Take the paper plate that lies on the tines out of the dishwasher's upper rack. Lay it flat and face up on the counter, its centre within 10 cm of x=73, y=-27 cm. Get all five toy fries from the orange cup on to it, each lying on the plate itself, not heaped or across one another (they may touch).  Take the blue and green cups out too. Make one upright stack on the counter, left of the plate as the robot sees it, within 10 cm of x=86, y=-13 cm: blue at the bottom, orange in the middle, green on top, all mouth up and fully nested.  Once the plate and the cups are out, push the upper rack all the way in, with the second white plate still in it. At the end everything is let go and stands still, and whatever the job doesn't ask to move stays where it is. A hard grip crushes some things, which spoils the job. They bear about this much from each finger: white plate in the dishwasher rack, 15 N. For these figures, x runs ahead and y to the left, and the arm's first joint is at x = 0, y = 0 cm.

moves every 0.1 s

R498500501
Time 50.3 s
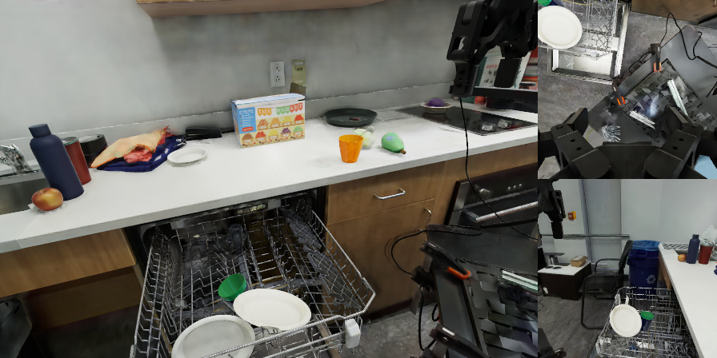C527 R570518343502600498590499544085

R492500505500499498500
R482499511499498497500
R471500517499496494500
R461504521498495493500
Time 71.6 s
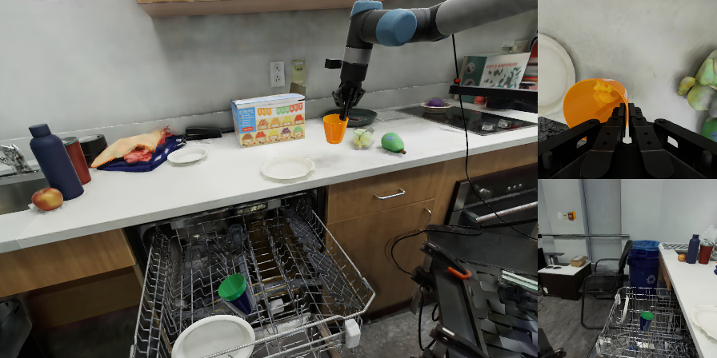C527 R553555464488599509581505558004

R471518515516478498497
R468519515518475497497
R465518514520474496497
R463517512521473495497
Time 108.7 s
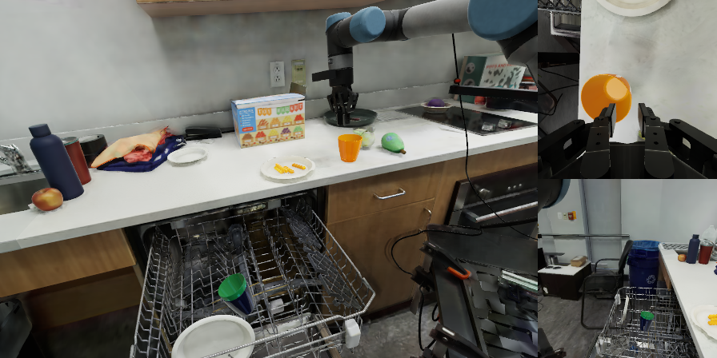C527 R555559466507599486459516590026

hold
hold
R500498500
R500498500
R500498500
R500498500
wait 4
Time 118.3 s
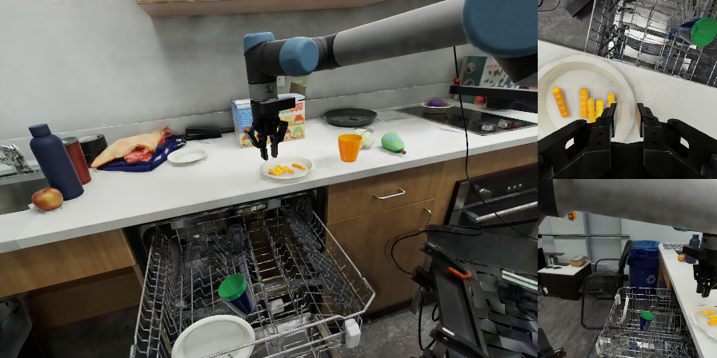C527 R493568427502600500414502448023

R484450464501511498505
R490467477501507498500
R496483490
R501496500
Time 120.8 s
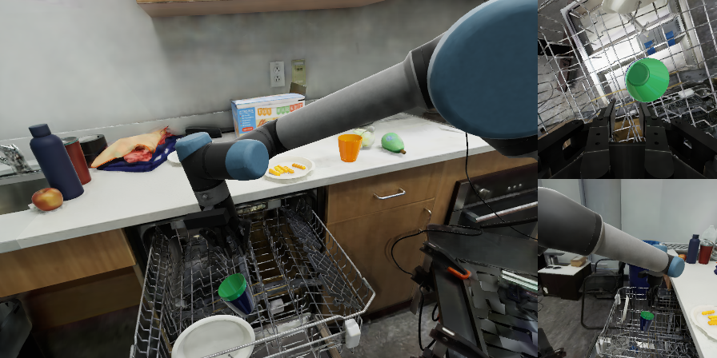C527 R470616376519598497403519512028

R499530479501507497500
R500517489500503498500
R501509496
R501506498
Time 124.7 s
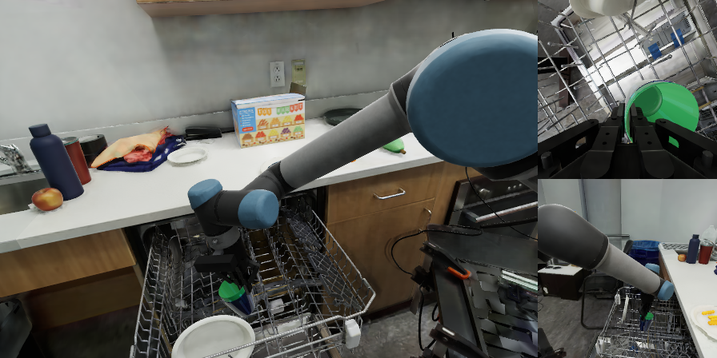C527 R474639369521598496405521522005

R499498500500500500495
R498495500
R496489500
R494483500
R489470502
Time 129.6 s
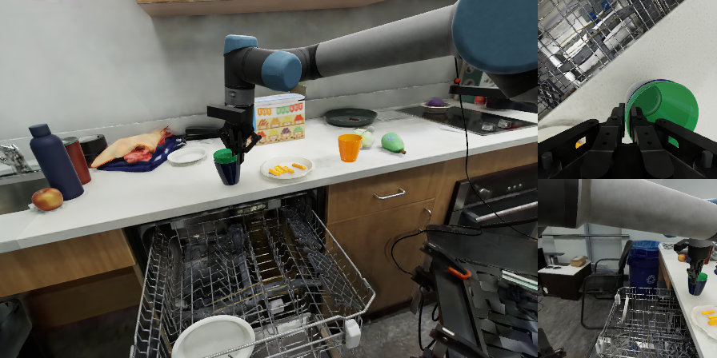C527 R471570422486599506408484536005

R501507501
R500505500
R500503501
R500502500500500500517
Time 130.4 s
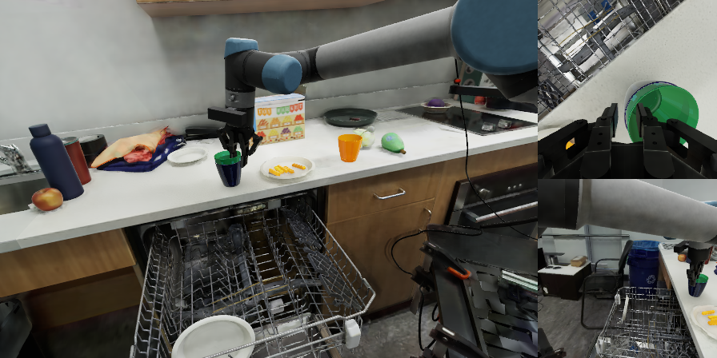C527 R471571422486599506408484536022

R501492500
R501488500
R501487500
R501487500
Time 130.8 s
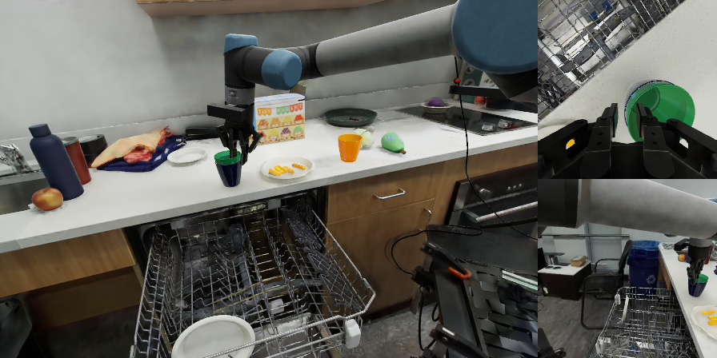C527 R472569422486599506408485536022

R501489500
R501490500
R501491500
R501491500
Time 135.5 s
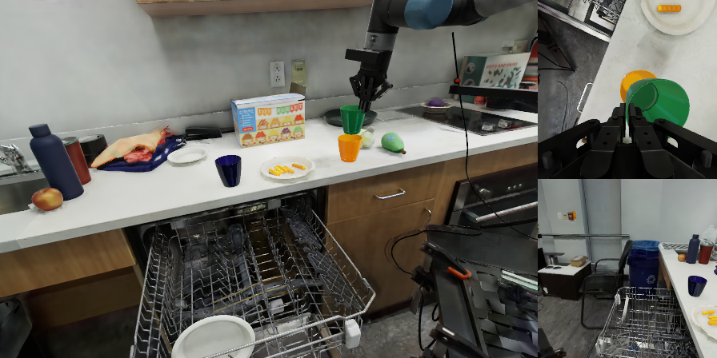C527 R566546450490599512435485574003

R498516499
R497517499
R498513500
R498514499
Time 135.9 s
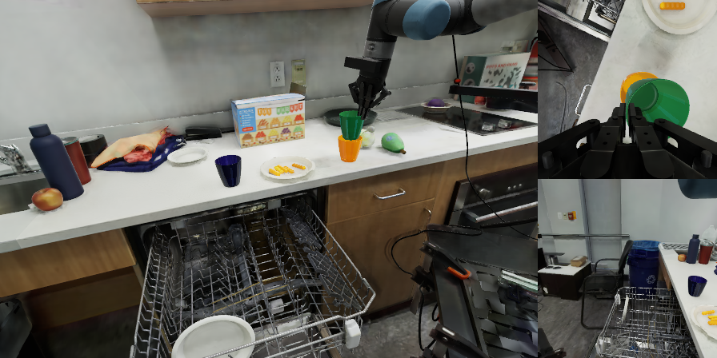C527 R565551449490599512435484574003

R499516499
R499521499
R499520500
R499518500
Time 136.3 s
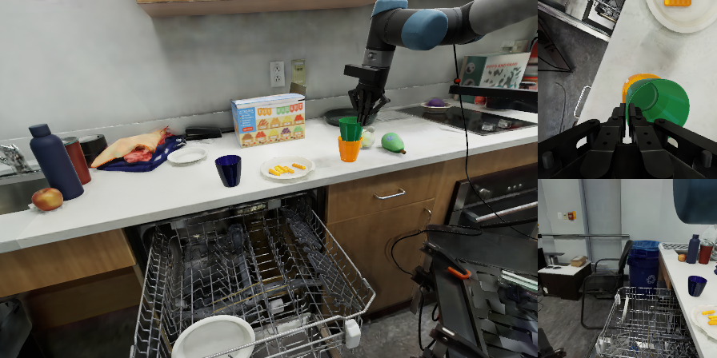C527 R565556449490599512435484574003

R499518500
R499519499
R499520499
R499515499
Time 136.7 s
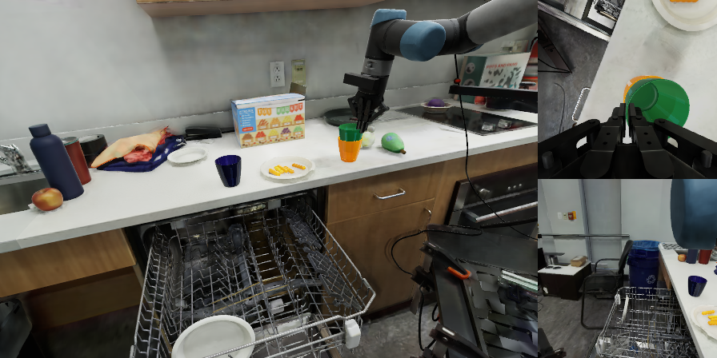C527 R565562449490599512435484574003

R499512500
R499510500
R499510499
R499509499
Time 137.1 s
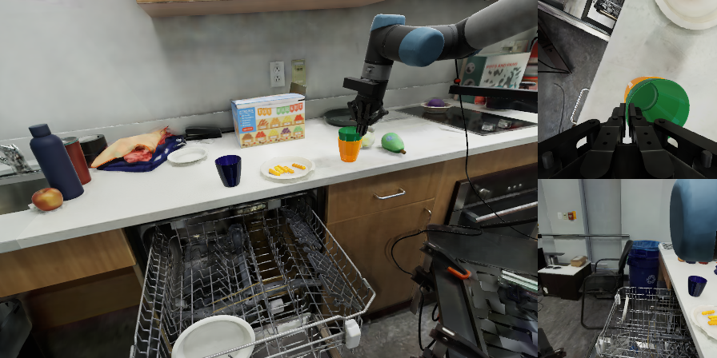C527 R565564449490599512435484574003

R499508499
R499508500
R499506499
R499505499
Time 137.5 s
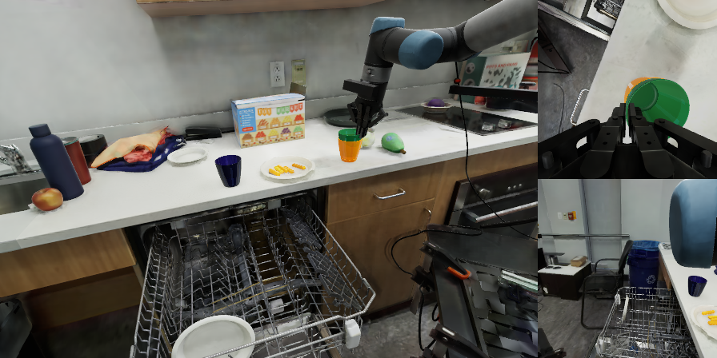C527 R565565450490599512435484574003

R499504499500500500519
R499504499500500500519
R499503499500500500518
R499502499499500500507
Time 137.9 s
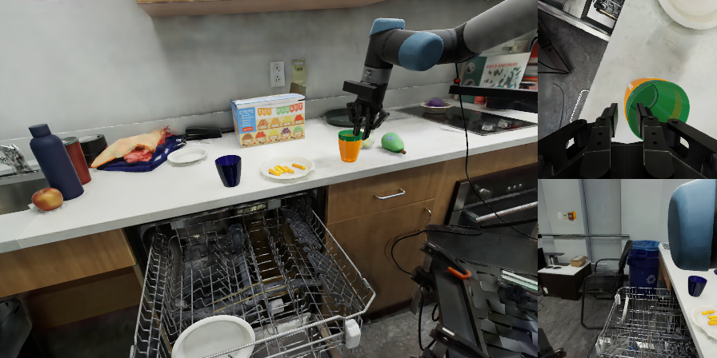C527 R565566449490599512435484574022

R499506500
R499509501
R499509501
R499506501
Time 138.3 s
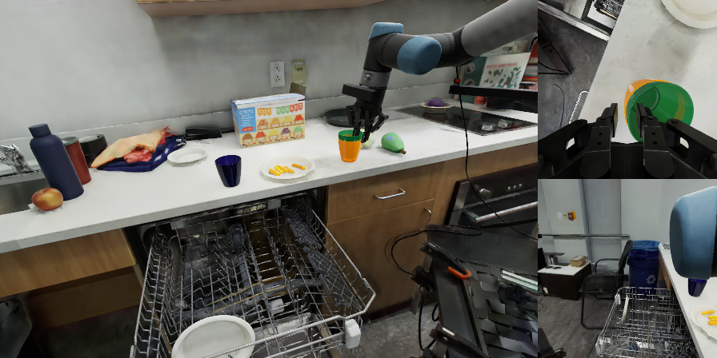C527 R565568450490599512435485574022

R499505500
R499504500
R500503500
hold
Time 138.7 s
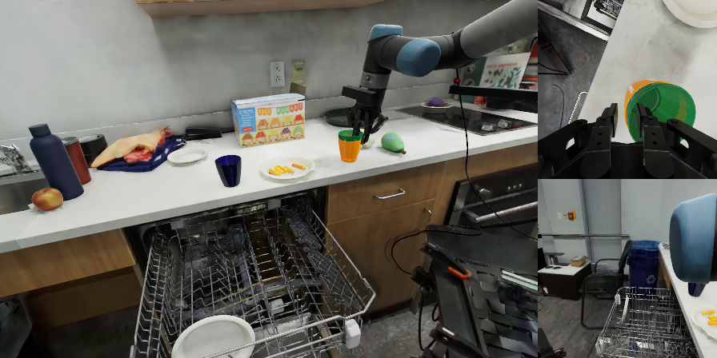C527 R565569450490599512435485574022

R500501500500500500478
R500501500500500500478
R500502500500500500480
R500501500500500500494
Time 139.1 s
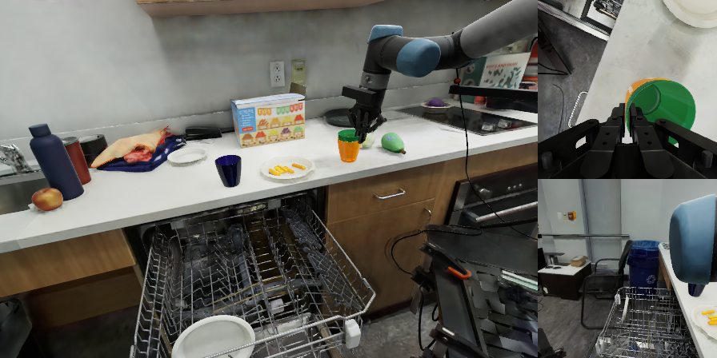C527 R565569450490599512435484574005

hold
R500502499
R500499499
R500496500
R500490499
R500485500
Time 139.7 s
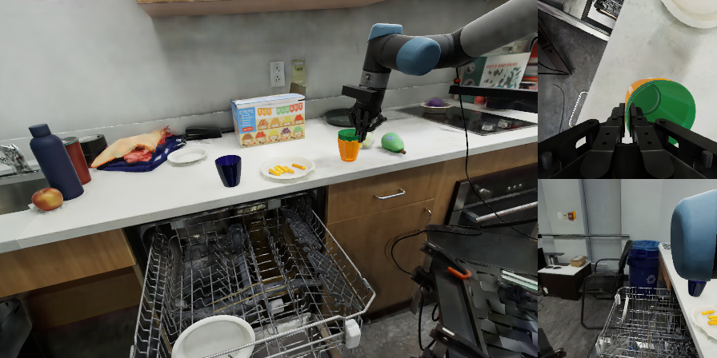C527 R565568450490599511435485575005

R500473500
R500463501
R500470500
R500484500
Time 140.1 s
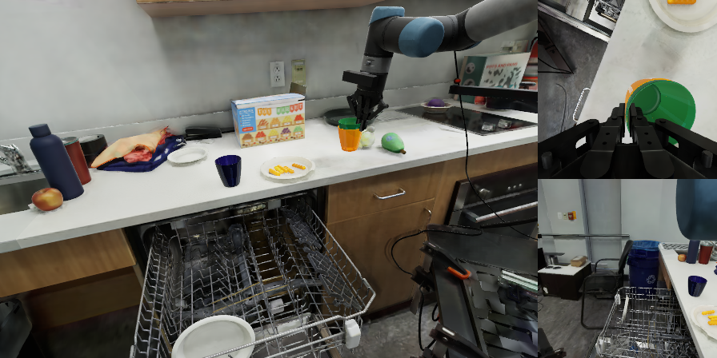C527 R565560450490599511435485575005

R500495500
R500495500
R500495500
R500497500
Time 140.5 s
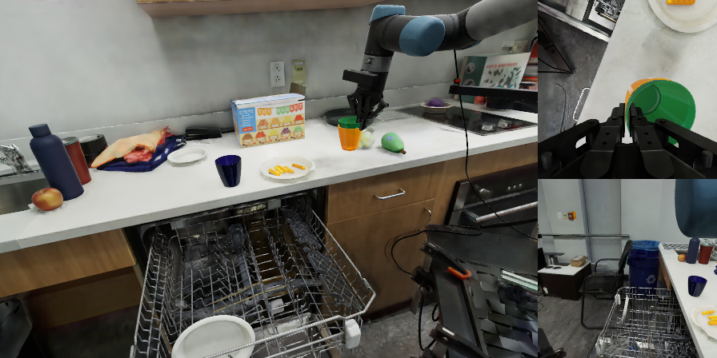C527 R565559450490599511435485575005

hold
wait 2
R494498501
R476494503501497500496
R451489505500493500496
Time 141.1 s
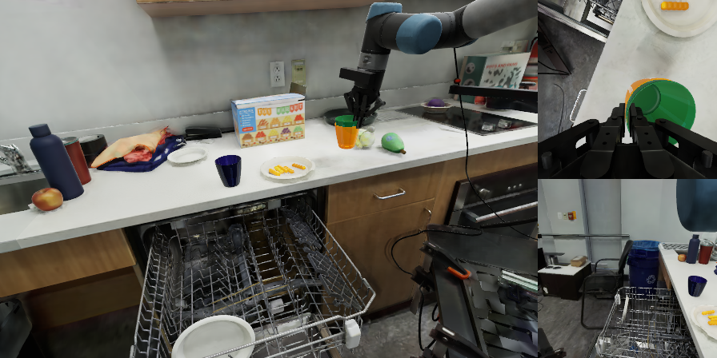C527 R560557450489599512434484573005

R425486503500489500496
R405485498499486500496
R389485488500484500496
R380487477499483499496
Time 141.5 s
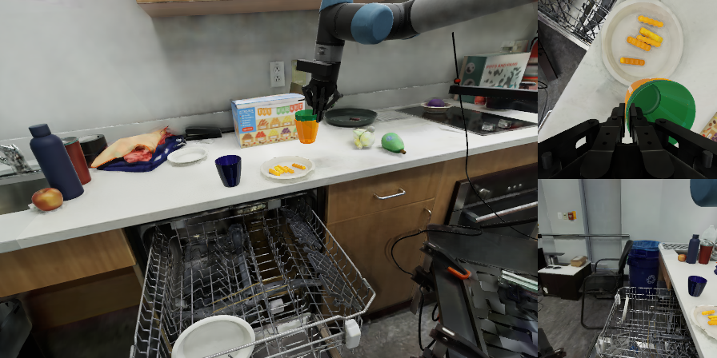C527 R526550448487599510422483560005

R379490464500483499496
R384493454499484499496
R396496447500485499496
R413499448499487499496
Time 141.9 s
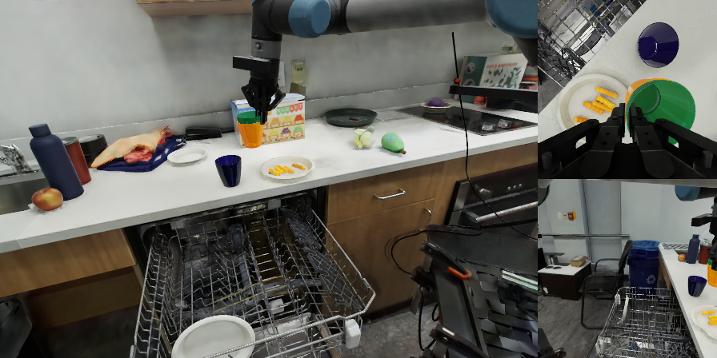C527 R485545432485599508412484544005

R434502455500490499496
R460504471500494499496
R482506486
R496506497
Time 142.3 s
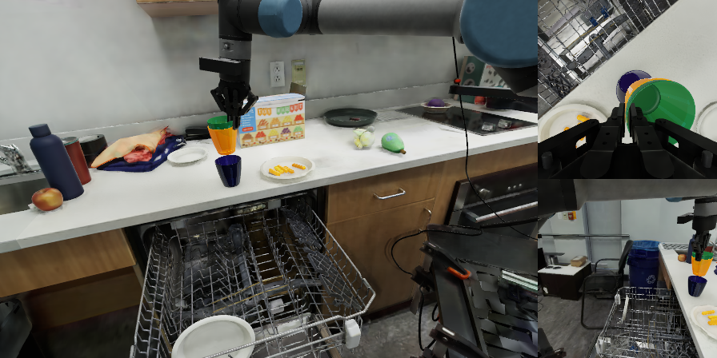C527 R471544421485599507409483537005

R500506501
R500506501
R501507501
R501506501
R500505501
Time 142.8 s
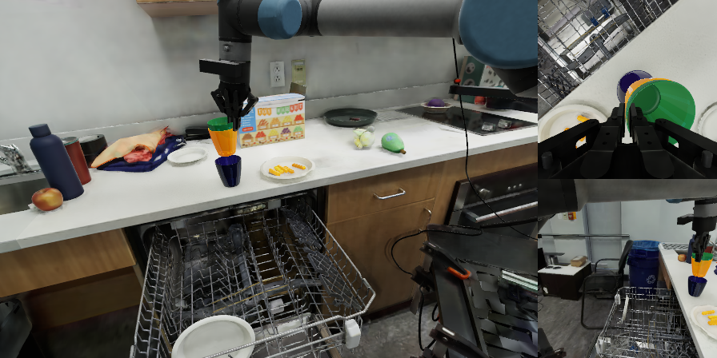C527 R471545421485599507408484537005

R500502501
hold
hold
hold
R500506499
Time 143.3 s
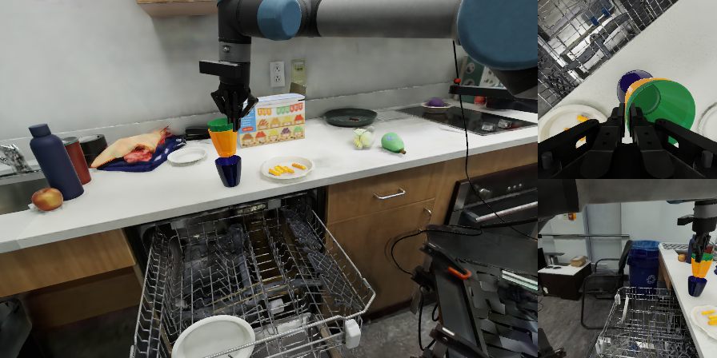C527 R471546422486599507408484537005

R501512499
R501516498
R501514498
R500508499
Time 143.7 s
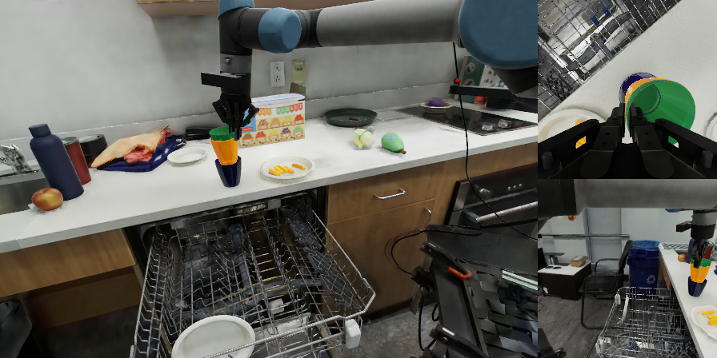C527 R472552421486599506408485537005

R500507499
R500508500
R500513499
R500512500
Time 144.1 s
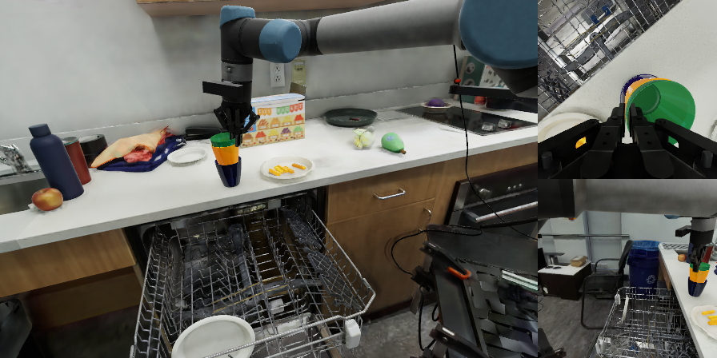C527 R472557421486599506408485537005

R500511500
R500511500
R500513500
R500516500
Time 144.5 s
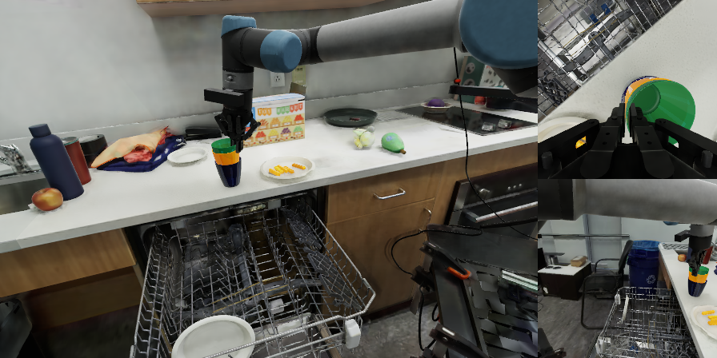C527 R471561421486599507408484537005

R500511500
R500509500
R500507500
R500508500
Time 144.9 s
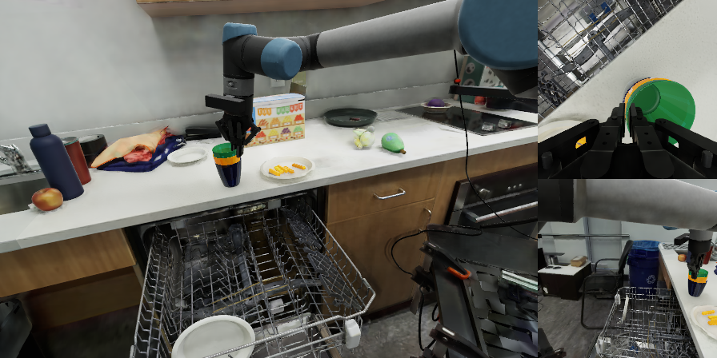C527 R471564421486599507408484537005

R501507500
R500506500
R500506500
R500503500
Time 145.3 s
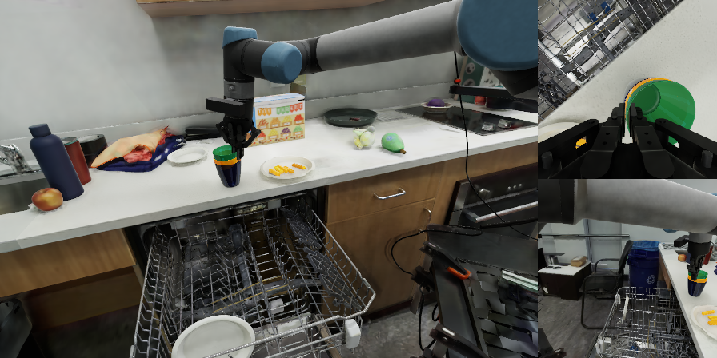C527 R471566421486599507408484537005

R500502500
R501502500499500500518
R501501499499500500518
R501502499499500500518
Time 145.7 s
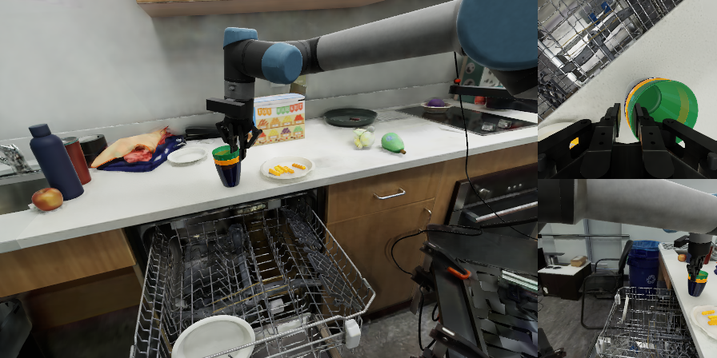C527 R472566421486599506408484537019

R500501499500500500506
R500496500
R501491499
R503476498
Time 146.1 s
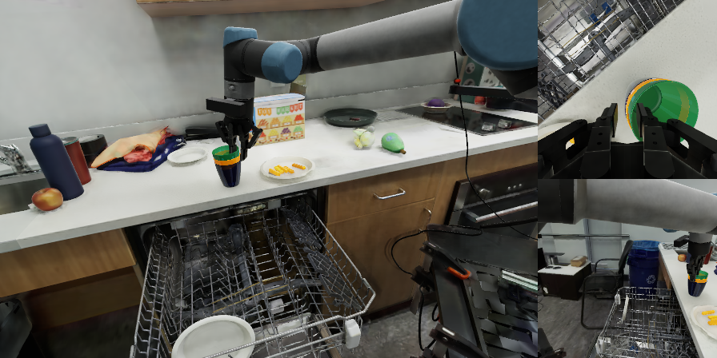C527 R472565421486599506408485537022

R505463497
R505448490503499500478
R505443483505497500478
R503458486504498500480
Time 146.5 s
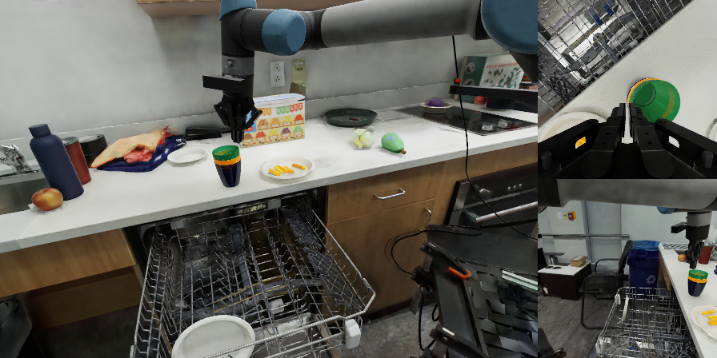C527 R474550417487599509408484535003

R502478494502499500494
R501493500
R501495500
R500495500
R500495500
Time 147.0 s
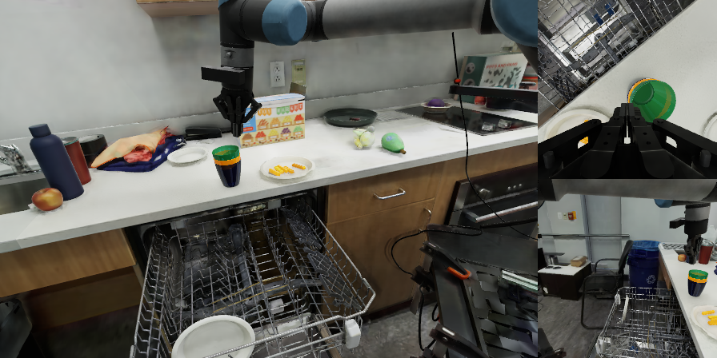C527 R474547416487599509408484535001

R500496500
R501498500
hold
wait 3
R498504497501499500499
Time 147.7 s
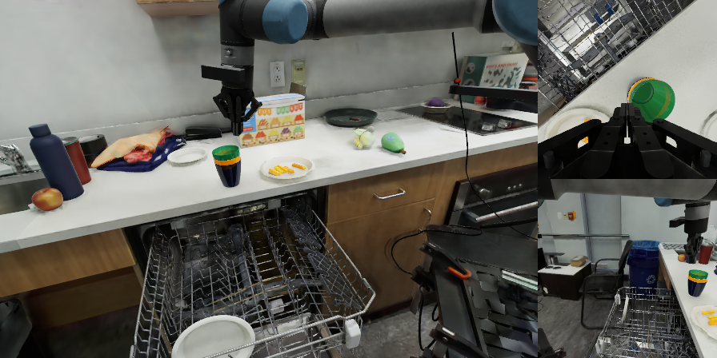C527 R474547416487599510407484534001

R493515489503498498499
R486532475506496496499
R480549461509494493499
R477566446512491491499
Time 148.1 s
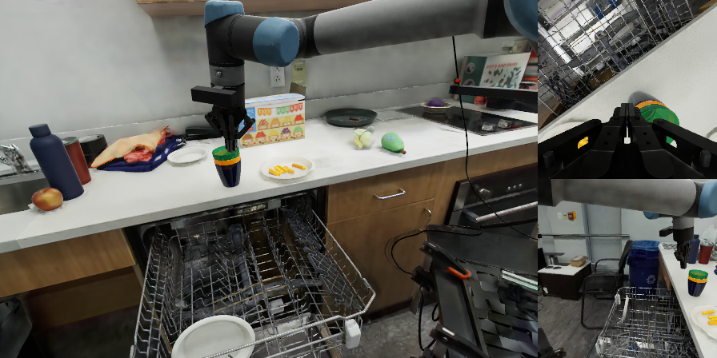C527 R469558406491598517405486528001

R478576434515490490499
R483582422518489490499
R491583414520488490499
R501581406522487491499
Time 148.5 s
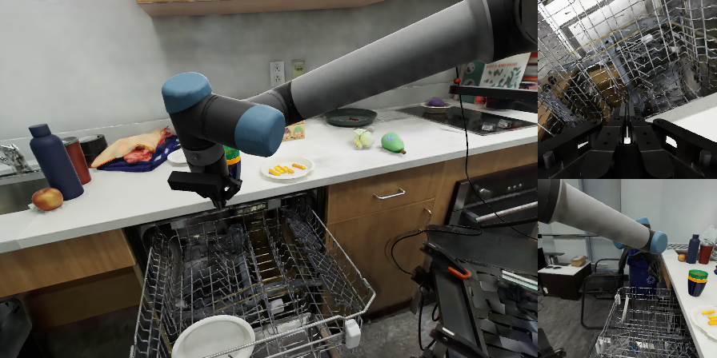C527 R464585379498592539401493512001

R512576403523487493499
R524567404523487495499
R533557408523487496499
R541547415522488497499
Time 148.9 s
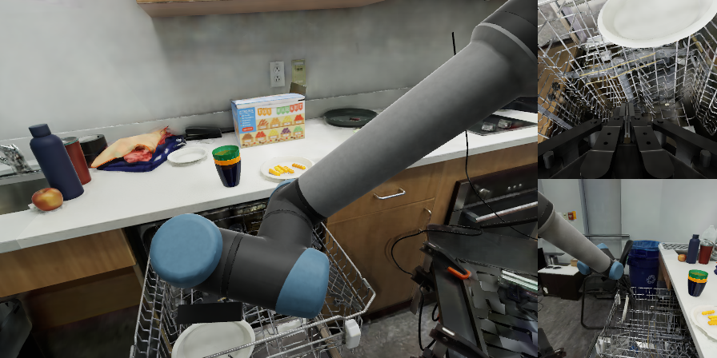C527 R472606345494577564400498494001

R545537425520489499499
R546527437517490500499
R541519449514492501499
R533513463511494501499
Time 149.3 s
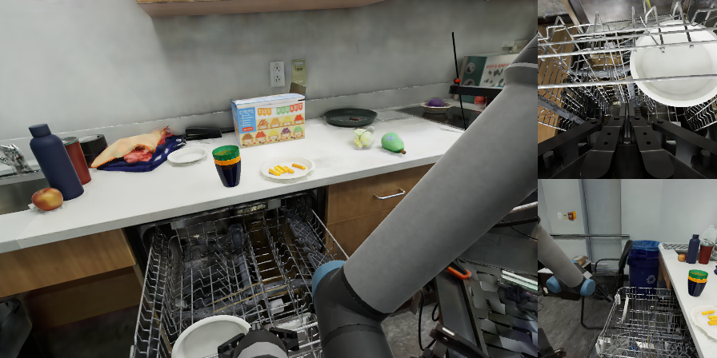C527 R487614323485562577402499482001

R522510478507497500499
R511507491503498499499
R504506498
R502505500
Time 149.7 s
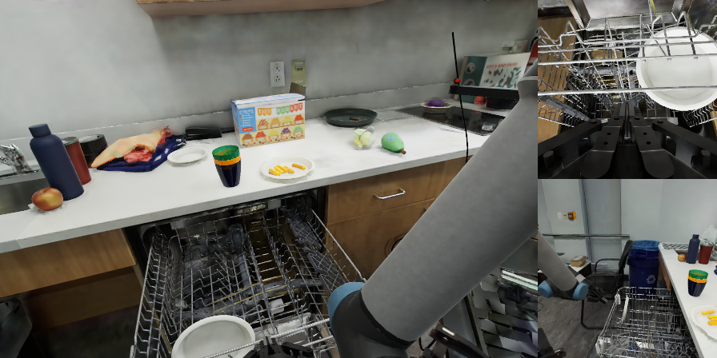C527 R491614319483558580402500479001

R502505500
R502505499
R501504499
R501503500
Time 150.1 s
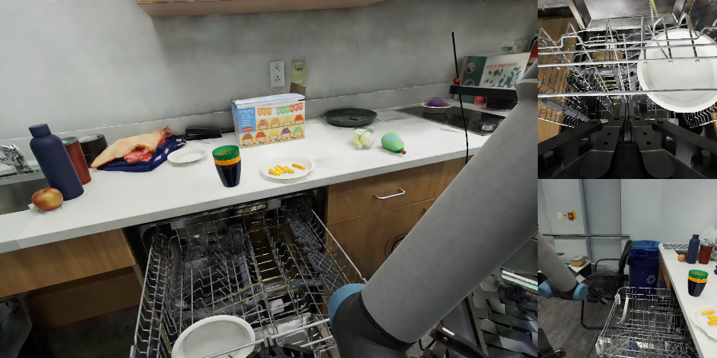C527 R491615319484558580402500479001

R501502500
hold
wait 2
R499505503
R498509506
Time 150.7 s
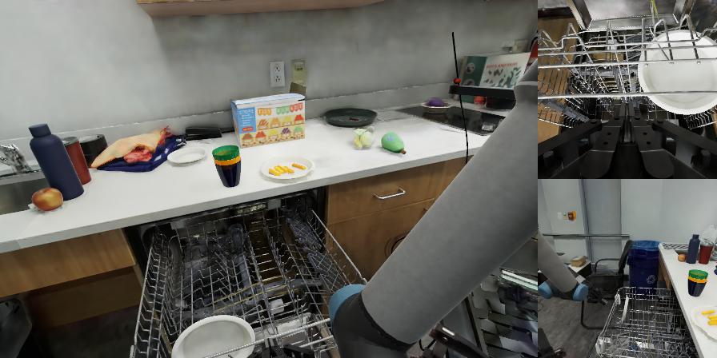C527 R491617320484558579402501479001

R497513508
R497512508
R497512508
R497512509
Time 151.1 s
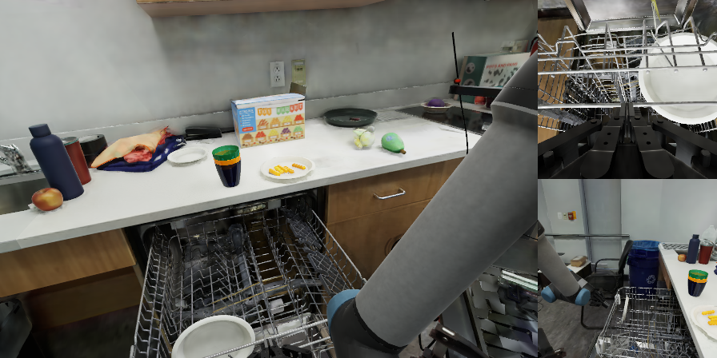C527 R491621323484558579402501479001

R496509509
R496505509
R496501509
R497500509
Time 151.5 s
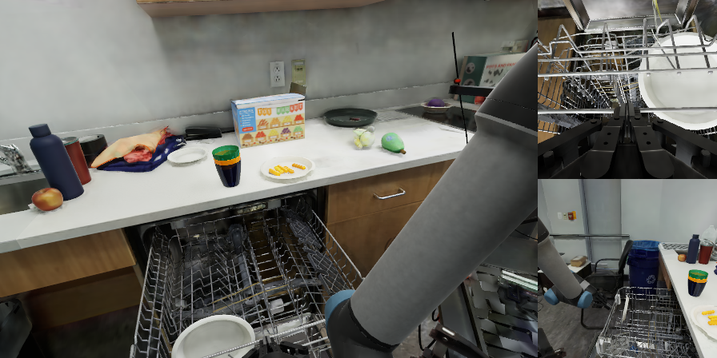C527 R490623326484558579402501479001

R496499511
R496499512
R495500515
R495500516
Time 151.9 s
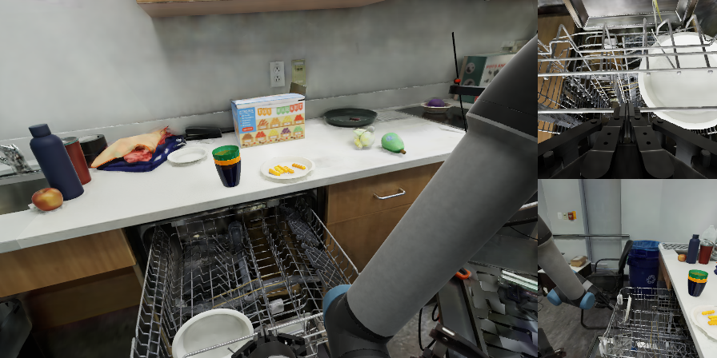C527 R488623330484558579402501479001

R494500518
R494500517
R494500517501500501499
R495500517
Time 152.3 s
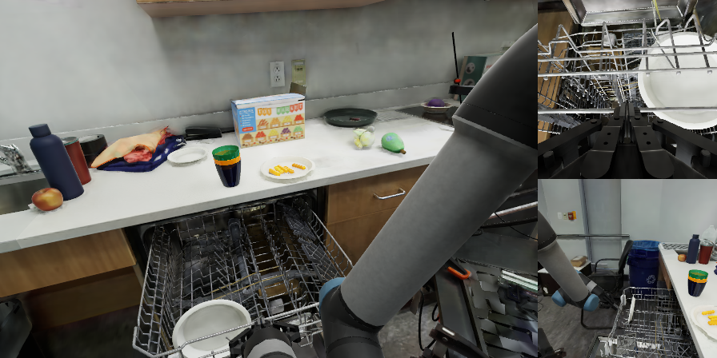C527 R487623335483558580402500479001

R495500517
R495500518
R495500518501501500499
R495500518
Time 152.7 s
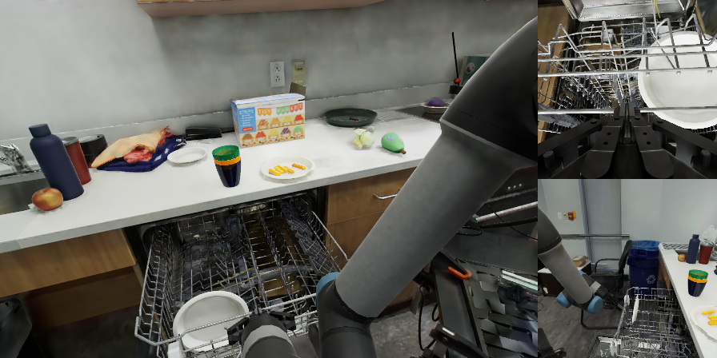C527 R485623341483557580402500479001

R495500517
R495500518
R495500518501500500499
R496500513
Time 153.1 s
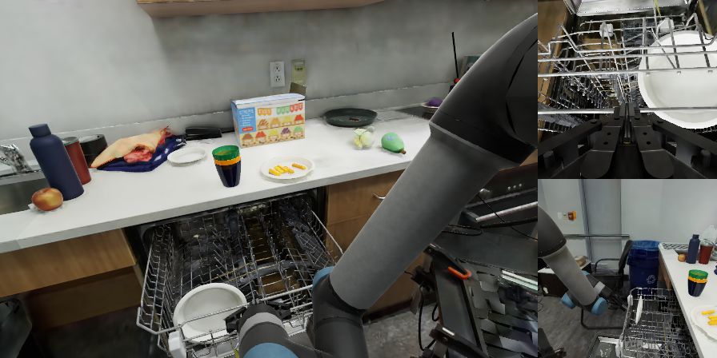C527 R483623347483557581402501480001

R496500512
R496499514
R495499518501500501499
R495499518
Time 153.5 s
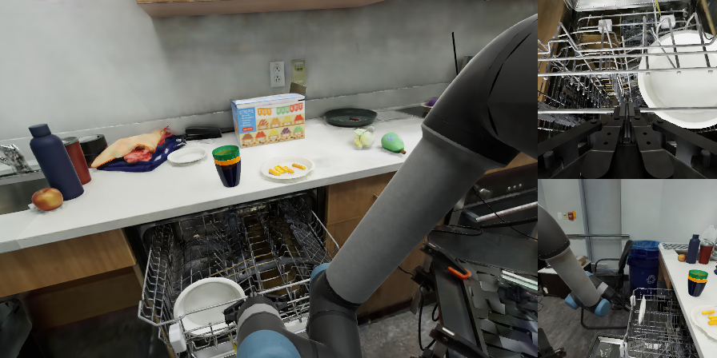C527 R482623351483556581402500479001

R495500518
R495500518501500500499
R495500518
R495500518
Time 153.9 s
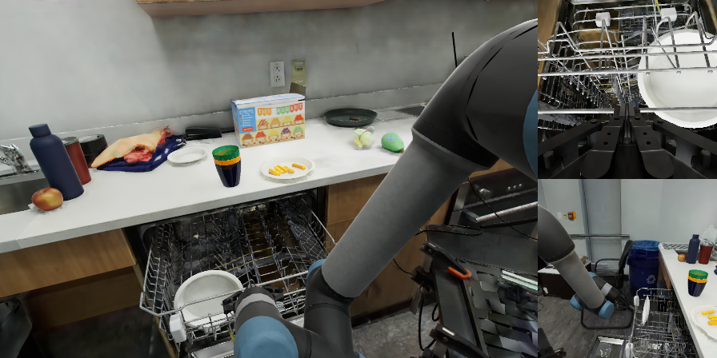C527 R480623357483555582402500479001

R497500513
R497500513501501501499
R496500514
R495500518
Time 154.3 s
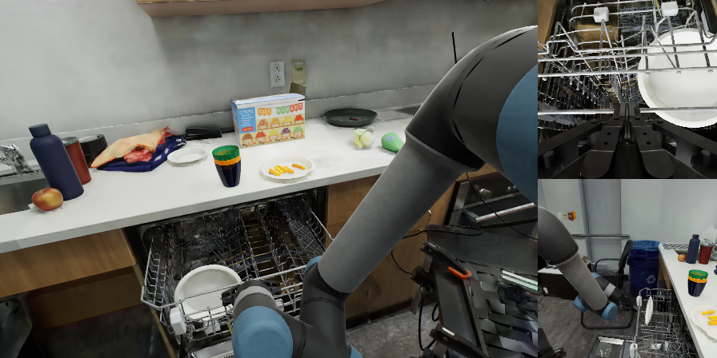C527 R479623361483555582402500480001

R495499518
R495499517501500500499
R495500518
R495500518
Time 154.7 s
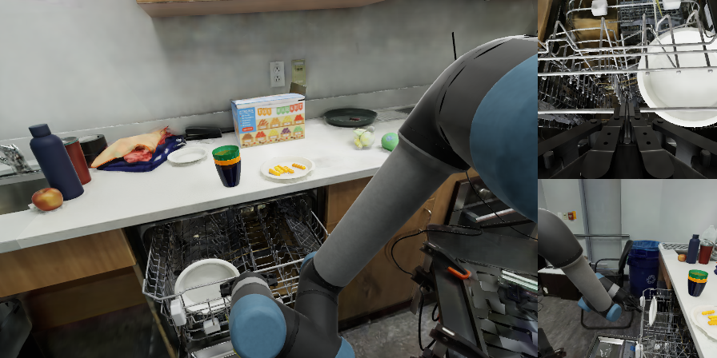C527 R477623367483554582402500479001

R495500518501500500499
R497500513
R497500513
R497500514
